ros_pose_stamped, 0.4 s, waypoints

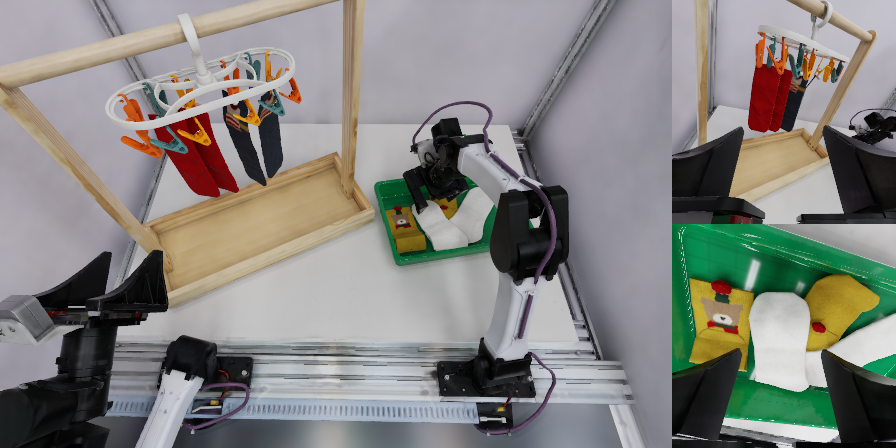R 428 -231 70, 28 10 -96, 43 -90 3, 87. L 94 315 404, 95 0 33, -10 -95 29, 87. Camera -121 8 864, 51 2 -86, 2 -100 -1
right_pose: {position: {x: 0.4276, y: -0.2306, z: 0.0695}, orientation: {x: -0.964, y: -0.220, z: -0.147, w: 0.019}}
right_gripper: {position: 0.0870}
left_pose: {position: {x: 0.0936, y: 0.3146, z: 0.4045}, orientation: {x: 0.573, y: 0.091, z: 0.804, w: 0.128}}
left_gripper: {position: 0.0870}

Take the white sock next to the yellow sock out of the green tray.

right_pose: {position: {x: 0.4308, y: -0.2311, z: 0.0328}, orientation: {x: -0.963, y: -0.225, z: -0.151, w: 0.016}}
